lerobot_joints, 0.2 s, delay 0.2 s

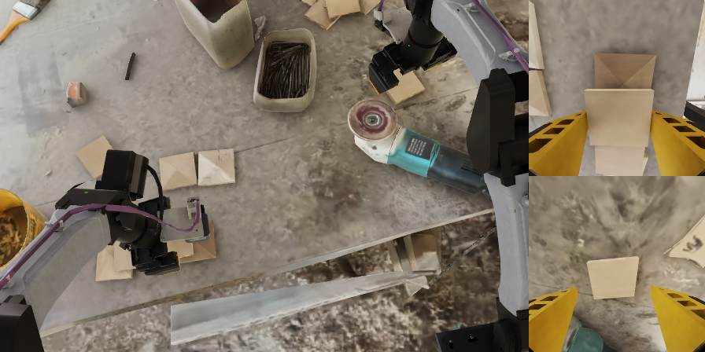R joints 2 142 129 -71 -4 -16, 504 -282 42, 10 7 -99, 30 -95 -4, 92. L joints -16 94 53 -42 10 73, 274 202 28, 7 -21 -98, -100 -1 -7, 68. Camera -7 -7 849, 41 3 -91, -17 -98 -11
{"right_j1.pos": 1.7, "right_j2.pos": 142.3, "right_j3.pos": 129.4, "right_j4.pos": -71.2, "right_j5.pos": -4.2, "right_j6.pos": -15.6, "right_grip.pos": 99, "left_j1.pos": -16.0, "left_j2.pos": 94.0, "left_j3.pos": 53.3, "left_j4.pos": -42.2, "left_j5.pos": 10.3, "left_j6.pos": 73.3, "left_grip.pos": 73}

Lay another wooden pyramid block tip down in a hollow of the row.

{"right_j1.pos": 2.0, "right_j2.pos": 145.3, "right_j3.pos": 129.0, "right_j4.pos": -69.7, "right_j5.pos": -4.1, "right_j6.pos": -16.3, "right_grip.pos": 100, "left_j1.pos": -16.1, "left_j2.pos": 95.0, "left_j3.pos": 53.0, "left_j4.pos": -42.0, "left_j5.pos": 10.1, "left_j6.pos": 73.4, "left_grip.pos": 28}
